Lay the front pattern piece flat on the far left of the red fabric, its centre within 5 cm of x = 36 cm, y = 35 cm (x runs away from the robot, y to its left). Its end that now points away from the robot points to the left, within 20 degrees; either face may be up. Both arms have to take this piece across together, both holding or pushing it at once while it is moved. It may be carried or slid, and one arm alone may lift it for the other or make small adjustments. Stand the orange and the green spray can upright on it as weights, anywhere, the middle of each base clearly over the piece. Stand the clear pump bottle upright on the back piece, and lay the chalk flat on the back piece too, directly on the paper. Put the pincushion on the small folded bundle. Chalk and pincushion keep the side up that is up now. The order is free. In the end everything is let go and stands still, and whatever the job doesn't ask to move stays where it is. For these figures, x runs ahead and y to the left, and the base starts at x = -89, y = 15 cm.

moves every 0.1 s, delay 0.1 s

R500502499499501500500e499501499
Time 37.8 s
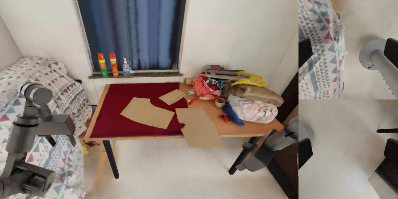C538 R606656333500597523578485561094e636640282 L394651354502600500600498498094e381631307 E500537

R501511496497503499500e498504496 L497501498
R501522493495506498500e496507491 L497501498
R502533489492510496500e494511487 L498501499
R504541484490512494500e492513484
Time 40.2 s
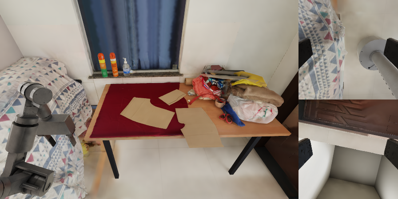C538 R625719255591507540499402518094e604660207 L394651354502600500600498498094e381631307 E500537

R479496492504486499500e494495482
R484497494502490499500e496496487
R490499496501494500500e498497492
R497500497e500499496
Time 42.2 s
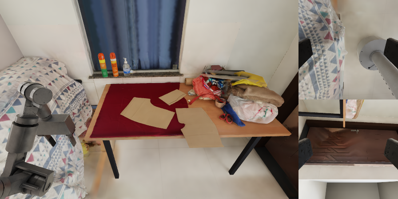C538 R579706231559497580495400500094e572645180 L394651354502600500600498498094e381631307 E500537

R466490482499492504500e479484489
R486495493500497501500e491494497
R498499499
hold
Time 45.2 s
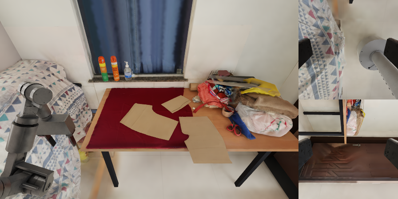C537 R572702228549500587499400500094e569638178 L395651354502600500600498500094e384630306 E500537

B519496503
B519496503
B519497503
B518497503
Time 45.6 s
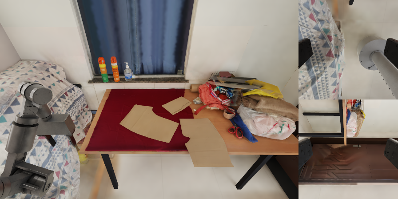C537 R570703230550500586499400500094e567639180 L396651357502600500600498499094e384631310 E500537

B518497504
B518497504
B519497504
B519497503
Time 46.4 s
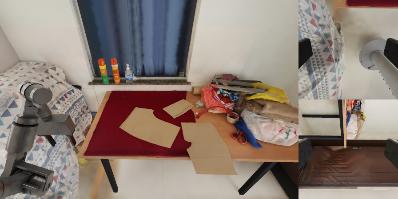C538 R569703228550500587499400500094e567639178 L394652354502600500600498500094e382631307 E500537

B519497503
B519497503
B519496503
B519496503
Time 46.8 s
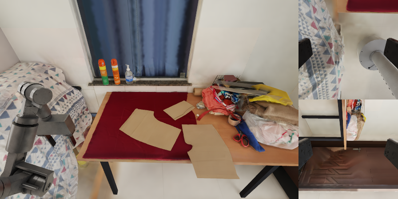C538 R568704228551500586499400500094e564640178 L394652357502600500600498498094e381632309 E500537

B519496504
B519497504
B518497503
B518497503
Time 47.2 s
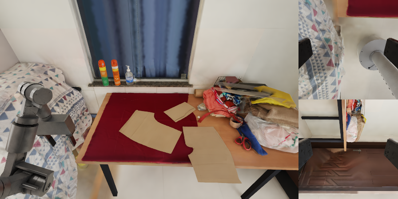C537 R569701225551500586499400500094e565637175 L396650354502600500600498498094e383629308 E500537

B518497503
B519497503
B519496503
B519496503
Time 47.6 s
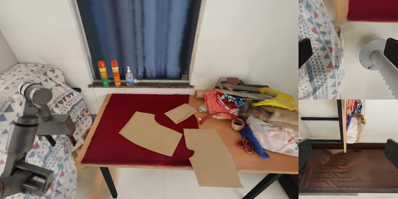C538 R571699227550500587499400500094e568635177 L395648353502600500600498499094e384627306 E500537

B519496503
B519497503
B519497504
B519497504
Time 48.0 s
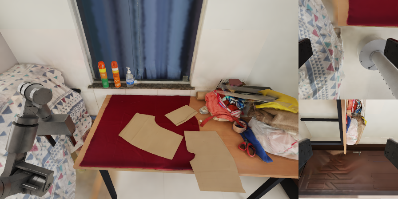C538 R566703226551500586499400500094e562639176 L391652354502600500600498498094e379631307 E500537

B519497504
B519496503
B519496503
B519496503
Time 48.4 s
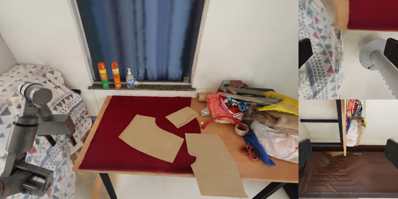C538 R568698227550500587499400500094e565634178 L393646355502600500600498499094e381626308 E500537

B519497503
B518497503
B518497503
B518496503
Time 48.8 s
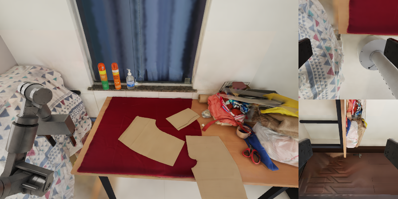C537 R572702229550500587499400500094e570638179 L397651356502600500600498499094e386630309 E500537

B519496503
B519496503
B519497503
B519497503
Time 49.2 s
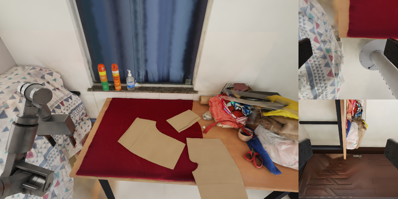C537 R570702227550500586499400500094e567638178 L395650355502600500600498499094e383630308 E500537

B519497504
B519497504
B519496503
B519496503
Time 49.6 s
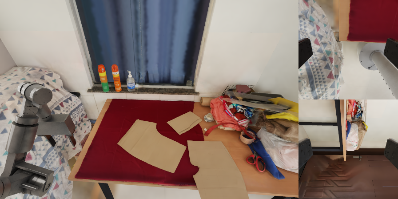C537 R571701228551500586499400500094e568637178 L397650357502600500600498498094e385629310 E500537

B519496503
B519497503
B518497503
B518497503
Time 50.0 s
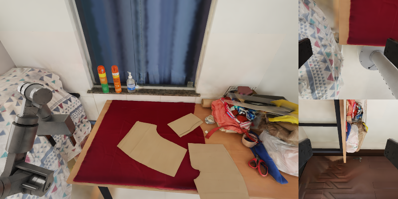C537 R573704230550500587499400500094e570640180 L398652357502600500600498499094e386632310 E500537

B518497503
B519496504
B519496504
B519496503
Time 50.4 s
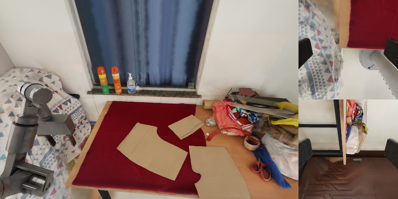C538 R570703225551500586499400500094e567639176 L396652354502600500600498498094e384631307 E500537

B519497503
B519497503
B519497503
B519497503
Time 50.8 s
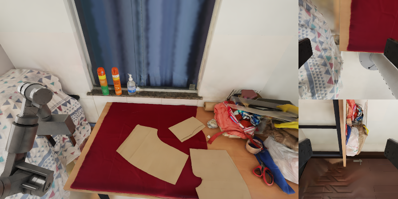C537 R567702227551500586499400500094e564638177 L393651355502600500600498498094e381630308 E500537

B519496503
B519496503
B519496503
B518497504
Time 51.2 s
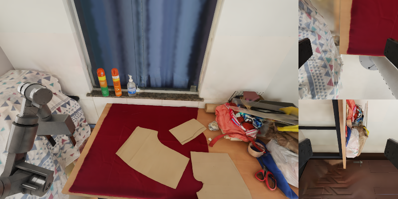C537 R567699229551500586499400500094e563635179 L392648358502600500600498499094e380627310 E500537

B518497504
B518497503
B519497503
B519496503
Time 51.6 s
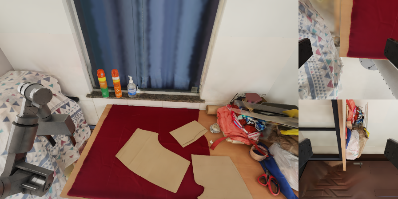C538 R570701227550500586499400500094e567637178 L395650355502600500600498499094e383629308 E500537

B519496503
B519496503
B519497504
B519497503
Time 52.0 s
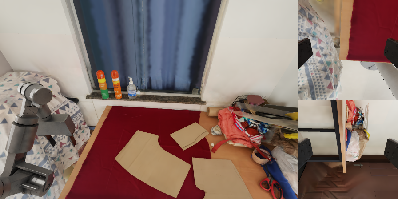C537 R566701231551500586499400500094e562637181 L391650359502600500600498499094e379629312 E500537

B519497503
B519497503
B519497504
B519497504
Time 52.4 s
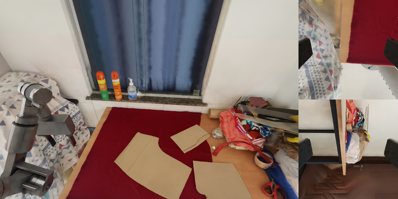C538 R573698227550500586499400500094e569634177 L398646354502600500600498499094e386626307 E500537

B518497503
B518497503
B518497503
B519497503
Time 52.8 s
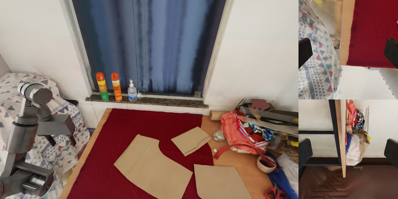C537 R568702226551500586499400500094e564638177 L394651355502600500600498498094e382630308 E500537

B519497503
B519497503
B519497503
B519497504
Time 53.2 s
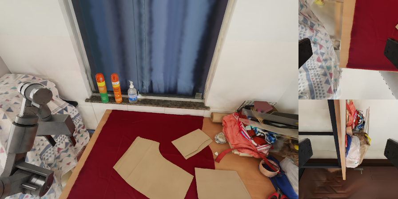C538 R571696227551500586499400500094e567633178 L398645357502600500600498498094e385625310 E500537

B519497504
B519497503
B519497503
B519497503
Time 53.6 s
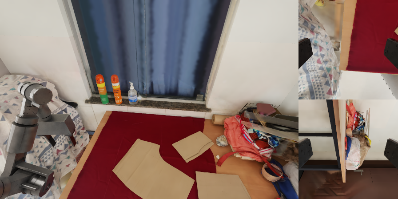C538 R568701228552500586499400500094e564637179 L395650358502600500600498498094e382629311 E500537

B519497503
B519497503
B519497503
B518497503
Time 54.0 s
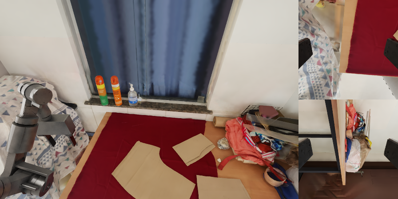C537 R571700229550500586499400500094e568636179 L397649357502600500600498499094e385629310 E500537

B513498503
B509499502
hold
hold
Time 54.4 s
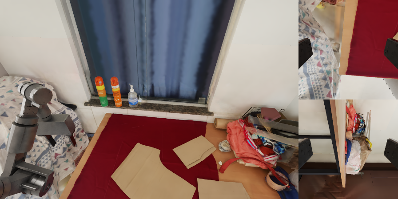C537 R568700229551500586499400500094e564636179 L394649357502600500600498498094e382628310 E500537

hold
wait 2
L504502500500501499500e501501499
L516510501499506497500e503504497
L532521501498511494500e505508494
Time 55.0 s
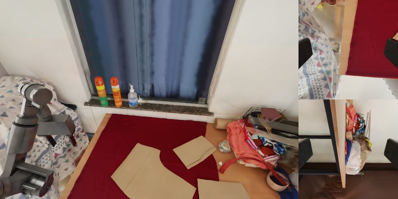C537 R568700228551500586499400500094e564636179 L396651358504600499600496495094e382630309 E500537

L548530498497515490500e508512490
L563538492496519487500e510515486
L578543484495521483500e512518483
L590545473494521479500e514520480
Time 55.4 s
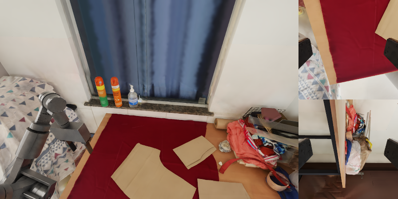C537 R568700228551500586499400500094e564636179 L418664356518598492594480472094e385634305 E500537

L600543460492520475500e515521477
L606537447490519472500e516521475
L609529438490515471500e517521473
L608519429488511470500e518521470
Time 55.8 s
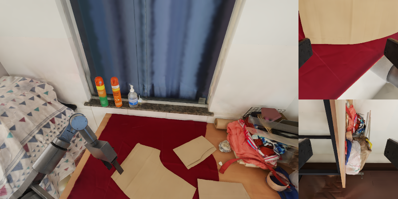C537 R568700228551500586499400500094e564636179 L462681337549583471567444452094e392643295 E500537

L604508425486508470500e519519470
L597499427485503471500e519517469
L589491432484498473500e519516468
L578487440484495477500e518514469
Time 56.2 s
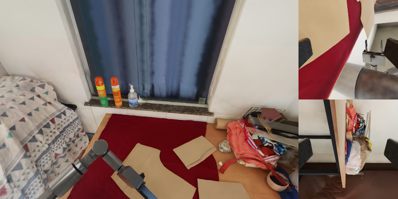C537 R568700228551500586499400500094e564636179 L506684306575546452530413462094e399651283 E500537

L569486448484493481500e518511471
L559488457484492484500e517509473
L549490466486491488500e515507476
L540493473488491492500e512506478
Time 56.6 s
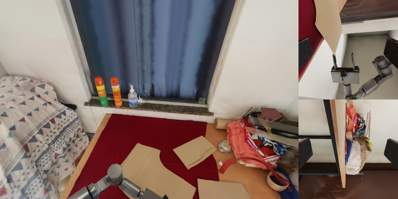C537 R568700228551500586499400500094e564636179 L536678284589510456506401488094e407656270 E500537

L531496480490493495500e510504483
L521498486492495497500e508502488
L511499492496497498500e504501492
L504500497e501500497
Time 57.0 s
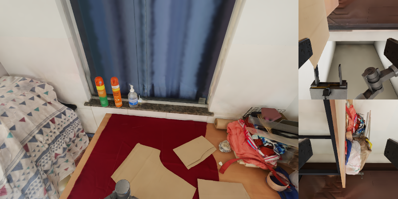C537 R568700228551500586499400500094e564636179 L545677277592501462501400499094e410658264 E500537

hold
hold
hold
hold
R502501505500499501460
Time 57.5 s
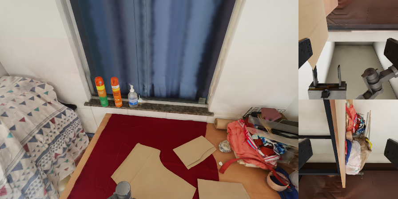C537 R568700228551500586499400500094e566637179 L546677277593500462500400500094e410658263 E500537

R505502510500499500460
R507502513500500500470
R506502512500500500486
R506502513500499500494e505497495
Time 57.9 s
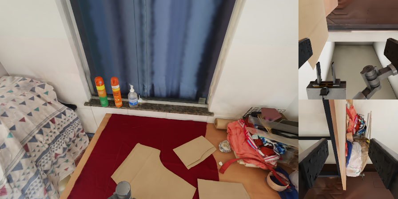C537 R569701233550500586500400500049e569637178 L546677277593500462500400500094e410658263 E500537

R505501508e500495495
R504500507
R505502511
R506503513
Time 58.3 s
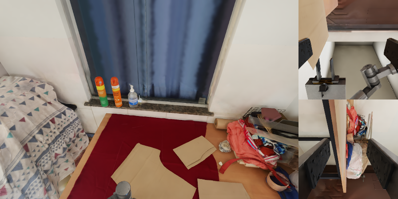C537 R571702237550501587500400501046e572637176 L546677277593500462500400500094e410658263 E500537

R506502512
R506502512500499500500
R504501508
R505500507500500500479
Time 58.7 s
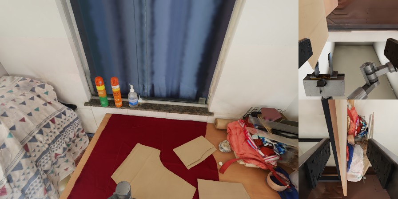C537 R574703242549500587500400500046e576638176 L546677277593500462500400500094e410658263 E500537

R506500511500500500479
R507500512500500500492
R507500511
R504500506500500500474
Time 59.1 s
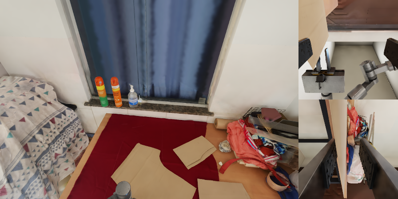C537 R576703247549501587501400500026e579638176 L546677277593500462500400500094e410658263 E500537

R501500502500500500475
R500500500500500500494
hold
hold
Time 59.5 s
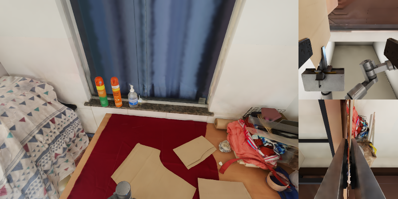C537 R577703247549501587501400500001e581638175 L546677277593500462500400500094e410658263 E500537

hold
R500484500
R500468500
R501462499
R502461499
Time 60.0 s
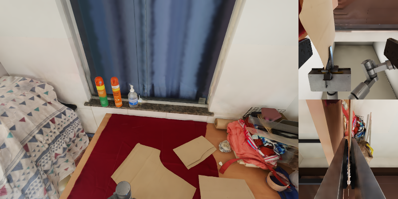C537 R577694248549500587500400500001e585634170 L546677277593500462500400500094e410658263 E500537

R501460499
R500460499
R501478498
R501495499
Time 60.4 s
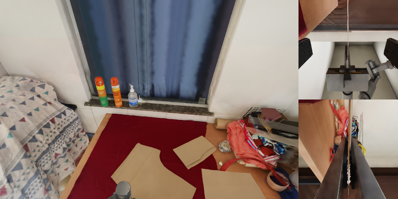C537 R577678248549500587500400500001e591626161 L546677277593500462500400500094e410658263 E500537

hold
hold
hold
L505499498500500500460
L510499495500499500460
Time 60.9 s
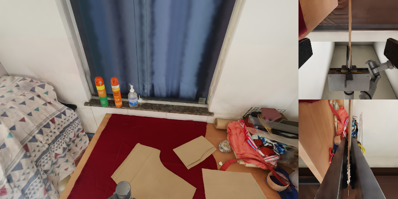C537 R577677247549500587500400500001e592625160 L547677277593500463500400500076e411658263 E500537

L512500493500499500470
L512500493500500500487
L512499494500500500495
L513499493
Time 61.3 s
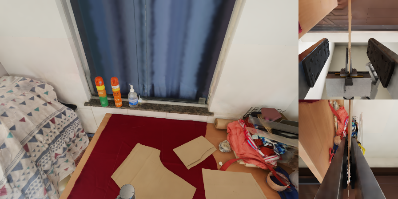C537 R577677247549500587500400500001e592625160 L551677274593500463500400500048e414658262 E500537

L513500493
L510500495
L510499496500499500479
L512499495500499500479
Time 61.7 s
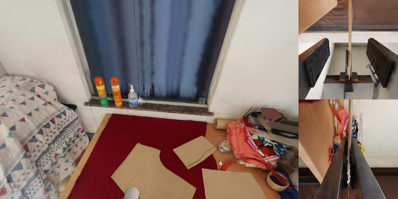C537 R577677247549500587500400500001e592625160 L556677272593500464500400500040e418657261 E500537

L513500494500500500492
L513500495
L512500495
L507499497500500500473
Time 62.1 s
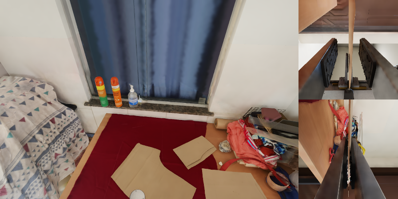C537 R577677247549500587500400500001e592625160 L562677269593500464500400500027e422656260 E500537

L502499500500500500473
L500500500500500500492
hold
hold
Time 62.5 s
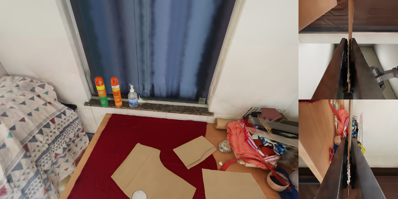C537 R577677247549500587500400500001e592625160 L563677269593500464500400500001e423656259 E500537

hold
R499499506500499500500 L498500506
R498499512 L497499511500498500499
R497498513500498501500 L496498513
R497498513 L496499513499498501499
R498499514499498501500 L496499513
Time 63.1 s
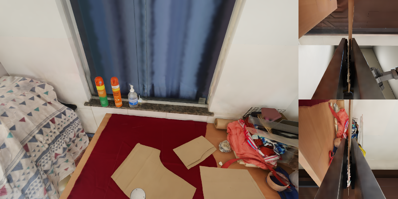C537 R577677252547501588501400501001e593626161 L562677273594500466500400500001e423656260 E500537

R497499514 L496499512499499501499
R497499513500498500500 L496498512500498501499
R498499513500498500500 L497499512
R497498513499498501500 L496499512499498501499
